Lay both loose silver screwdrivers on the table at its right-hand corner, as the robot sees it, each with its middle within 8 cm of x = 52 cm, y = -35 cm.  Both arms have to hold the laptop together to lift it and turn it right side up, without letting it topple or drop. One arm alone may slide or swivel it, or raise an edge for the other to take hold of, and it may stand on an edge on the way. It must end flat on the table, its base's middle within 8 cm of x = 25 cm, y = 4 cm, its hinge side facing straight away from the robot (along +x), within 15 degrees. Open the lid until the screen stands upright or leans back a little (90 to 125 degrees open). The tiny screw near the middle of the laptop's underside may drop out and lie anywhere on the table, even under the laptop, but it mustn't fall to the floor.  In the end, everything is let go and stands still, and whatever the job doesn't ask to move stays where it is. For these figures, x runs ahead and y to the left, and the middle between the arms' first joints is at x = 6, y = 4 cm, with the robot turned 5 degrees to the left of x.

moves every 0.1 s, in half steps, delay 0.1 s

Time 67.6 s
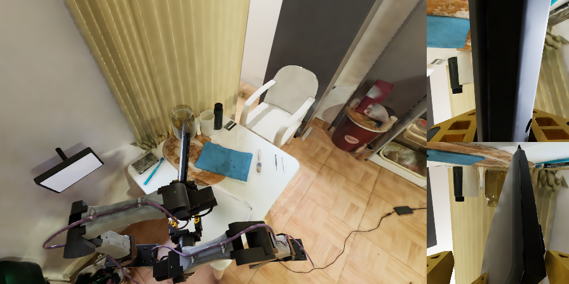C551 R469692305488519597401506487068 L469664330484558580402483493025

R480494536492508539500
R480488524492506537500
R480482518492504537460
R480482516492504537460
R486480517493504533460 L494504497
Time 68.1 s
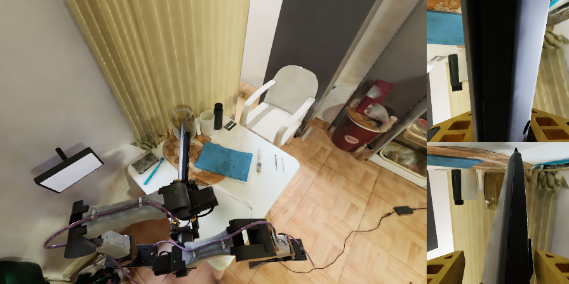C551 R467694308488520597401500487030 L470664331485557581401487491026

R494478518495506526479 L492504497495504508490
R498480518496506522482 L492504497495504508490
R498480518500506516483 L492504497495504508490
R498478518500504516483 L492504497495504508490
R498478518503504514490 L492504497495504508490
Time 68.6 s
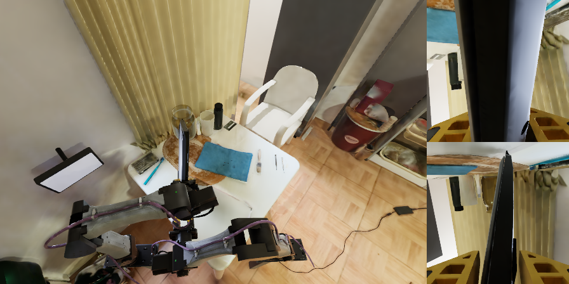C551 R466694308487522597401495487026 L470664331485557581401487491026

R498480518503506514490 L492504497495504506490
R498478518503506512490 L492504497495502506490
R500478518503506512490 L492504497495502506490
R498478518503506512490 L492504497495502506490
R498478518503506512490 L492504497495502506490
R498478518503506510490 L492504497495502506490
R500480518503506510490 L492504497496502504490
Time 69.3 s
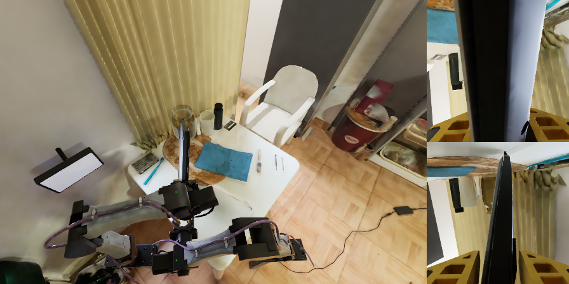C551 R466694308486523596401493487026 L470664331485557581401486492026

R500480516503506510490 L492504495
R500480516503504510490 L492504495
R500480516503504510490 L492504495
R500480516503504510490 L492504495
R500480516503506510490 L492504495
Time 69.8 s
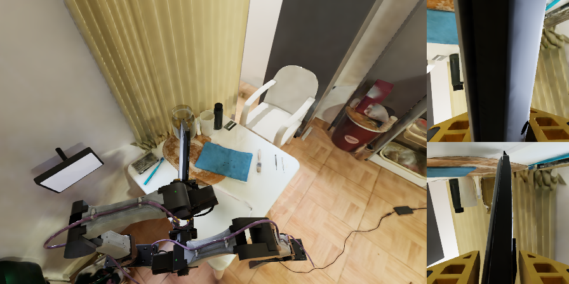C551 R466694308486523596401493488026 L470664331486557581401486493026

R502480516505506509490 L492504495
R502480516505506509490 L492504495
R502480516505506509522 L494504495
R502482516505506509522 L494504495
R500480516505504511518 L494504495
R487482505502502518500 L494504495
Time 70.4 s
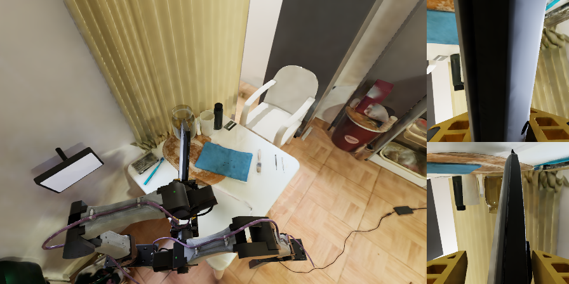C551 R468694309489523597401497489047 L470664331486557581401486494026

R487482505502502520500 L494504495
R488484503502502518500 L494504495
R486488501500500516500 L494504495
R484492494501498510500 L494504495
R483494492502494502500 L494504495
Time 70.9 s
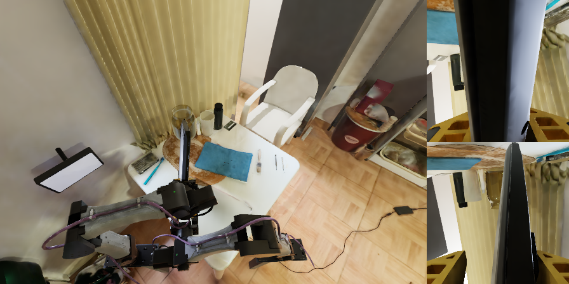C551 R468691311489520597401492491048 L470664331486557581401486494026

R487498491500494498500 L496504496
R491498491500494496500 L496504498
R493502491498494496500 L498504498
R495506491498496496500 L498504498
R493510491498496496500 L498504498
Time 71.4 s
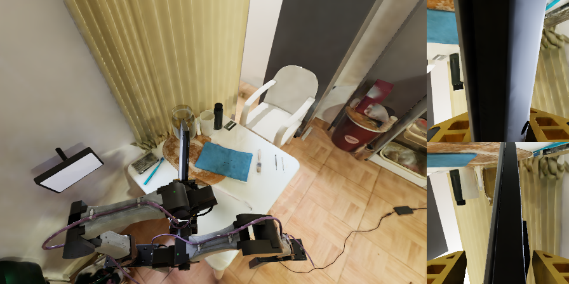C551 R467689311488518598401491490048 L470664331486557581401486493026

R493510491498496496500 L498504498
R493510491496496496500 L500504498
R493510491496496496500
R493510491
R495510493
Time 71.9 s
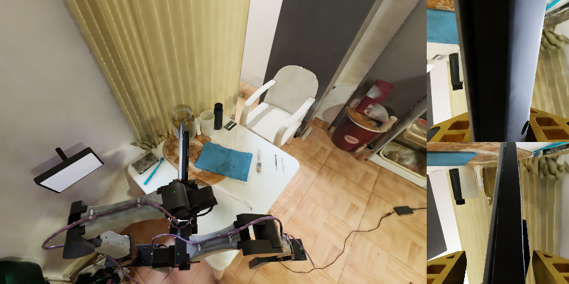C551 R467689311488518598401492489048 L470664331486557581401486492026

R496510496
R497510494
R498510496
R498510496
R498510496
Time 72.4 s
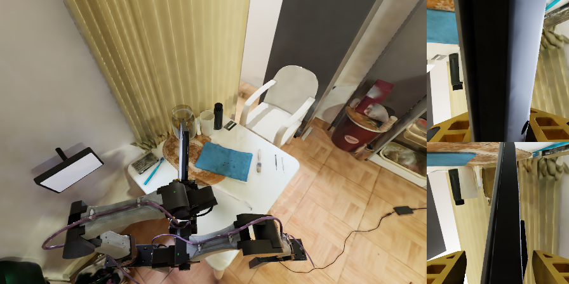C551 R467689311488519597401493489048 L470664331486557581401486492026

R498508496
R498506496
R500504498
R500504500
hold
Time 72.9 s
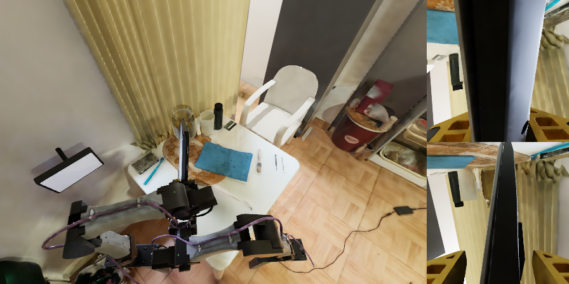C551 R466690311487520597401493488048 L470664331486557581401486492026

hold
hold
hold
hold
hold
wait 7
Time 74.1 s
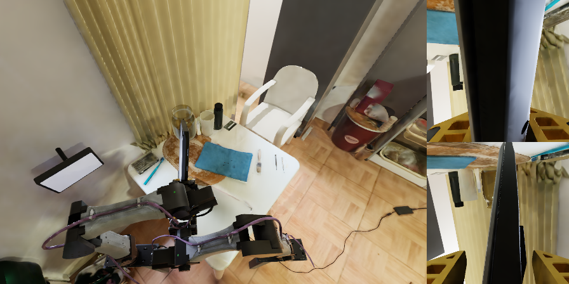C551 R466690311487520597401494488048 L470664330486557581401486493026

R496502502502500502494
R492506501502500502494
R492506501
R492504501
R494498501502500504466
R494494501499500506466
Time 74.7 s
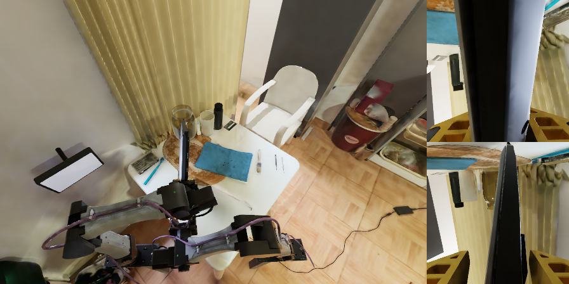C551 R466692311487520597401494488035 L470664330486557581401486493026

R498494502502500502482
R500494502502500498483
R500496502502500498483
R500494502502500500483
R500494502
R500494502
R500496502
R500496502
R500496500
R500496500
R502496500
R502496502
R502496500
R500496500
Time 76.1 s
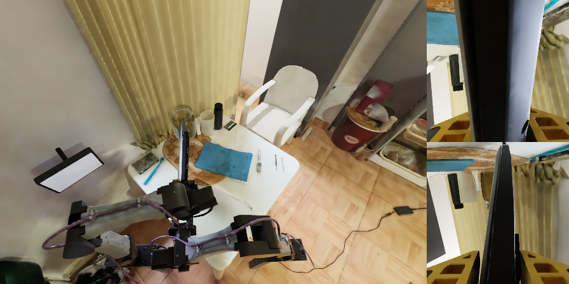C551 R465692310487520597401492488026 L470664330486558580401485493025

R500496500
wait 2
R504490502503500494490 L500494500502502502490
R505484507505500488490 L500488500
R513472511510500483490 L502472498502504502490
R518460518512502477490 L502456496504506500490
R534442521515502465490 L509434493507506491490
R552426525520502456490 L515412489512506479490
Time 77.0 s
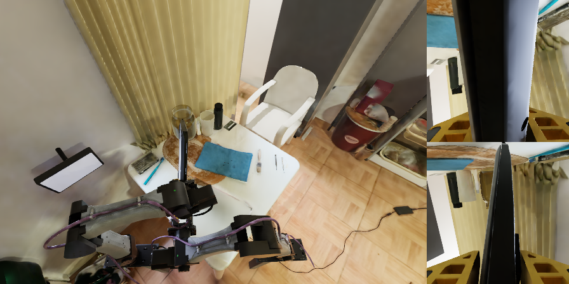C551 R465692310486519597401493488026 L469664330484560579402484492025

R572414521524500442490 L522396482516502459490
R588406523527500430490 L526386476524496442490
R602412524532500417490 L529390471532490425490
R612416521537496407490 L528396465535484409490
R619426518540492399490 L526414456534482395490
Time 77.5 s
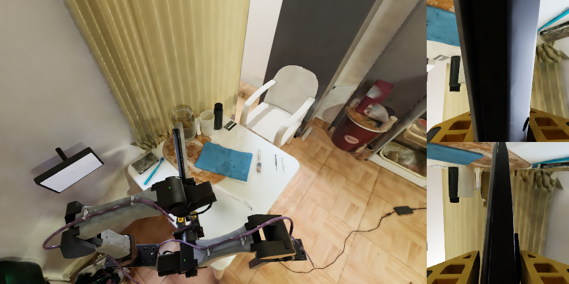C551 R474686306484524596403512481026 L471659327491565575401502486025

R619438516538490397490 L526434456535480387490
R609452515534490403490 L526458460533480389490
R601458516531492409490 L528472465531482392490
R593462517528492416490 L531478471530486398490
R587462519528490422490 L532480477532486403490
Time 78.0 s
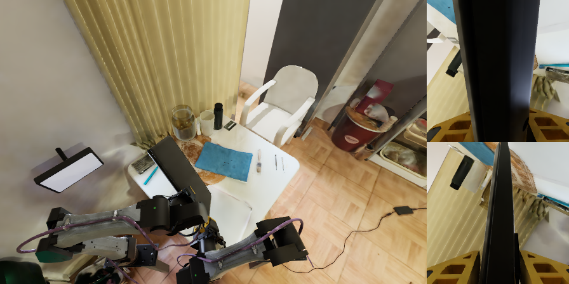C551 R493688299486529595425559471026 L473667317512561578420552471025

R580462522529488430490 L534480481535484409490
R576460522530484437490 L534478483537480413490
R574458521532480441490 L538476484540476420490
R574458519534478445490 L540476482540474424490
R575464517533478451490 L546480480541472428490
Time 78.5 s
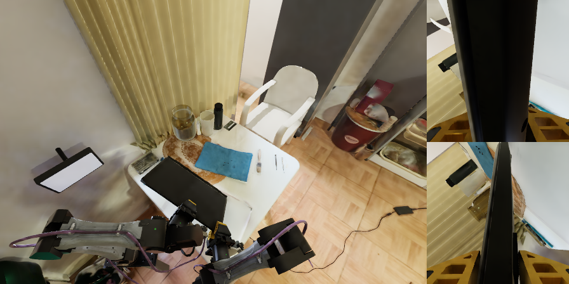C551 R505694295486532594453581465025 L476683310523554581449578463025

R574468519534478457490 L548484481543470432490
R568474521534478461490 L546488482547470434490
R561478518536478465490 L542490484548472436490
R547490513531482469490 L536498485546476444490
R537502508529484473490 L529506487543482450490
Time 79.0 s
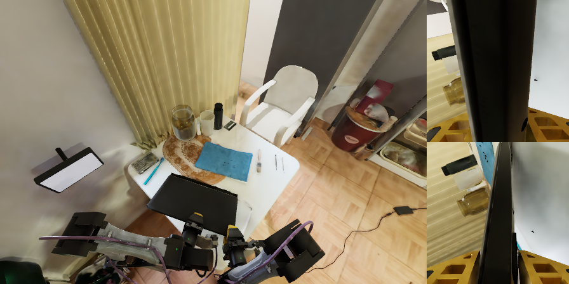C551 R517699294480530593479592466025 L485696304523543587478590461025

R524514504524488476490 L521514490540486462490
R518526500520492482490 L517522492537492471490
R512530497513496487490 L515520495530496481490
R507532493509500491490 L508522497523500490490
R505522494507500493490 L506514499517500496490
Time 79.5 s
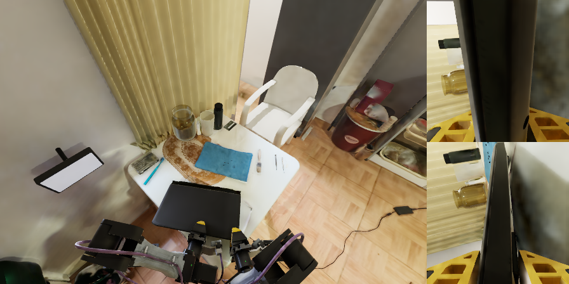C551 R521705294478525594493596473025 L487705300522531593492595470025

R504516496505500494490 L504512500514502499490
R502510496 L504506500510502501490
R502506498 L504502502508502503490
R502506498 L504502502508502503490
R502504498 L504500502508502503490
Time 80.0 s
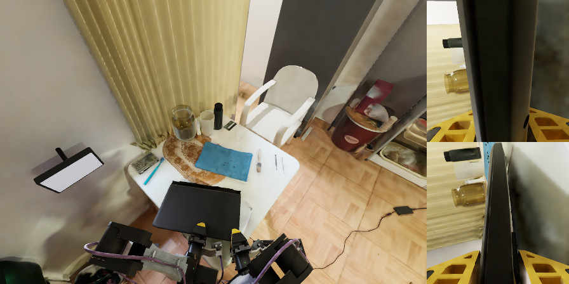C551 R521707294478523595496597475025 L487707300522527594494596474025

R502504498 L504500502508502503490
R502504498 L504500502508502503490
R502504498 L504500502506502503490
L504498502506502503490
L502498504506502503490
L502498502506502503490
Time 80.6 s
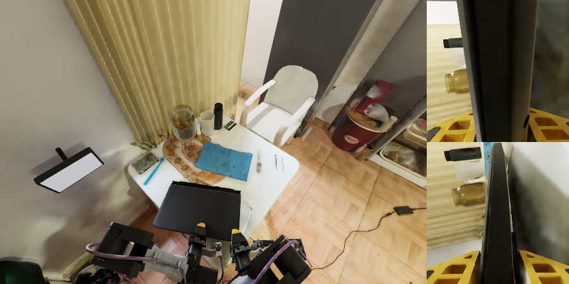C551 R521708294477523595497597476025 L487707300523526594494597475025

L502496504506502503490
L502496504506502503490
L502496504506502503490
L504498500
R500500500500500500490 L504498498504500500490
R500500500500500500526 L504498498
R500500500500500500526 L504496498
R500498500500500500520 L504496498
R502494502 L504494498
R504494502 L504494498
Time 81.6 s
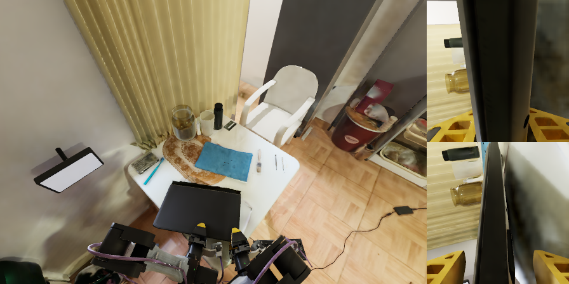C551 R521709293477523594495597475049 L487708300522525594494597475025

R504494502 L504494498
R511488495502504496500 L504494498
R517482488505508494500 L504494498
R521476466503510494500 L504494500
R527476450502516496500 L504496500
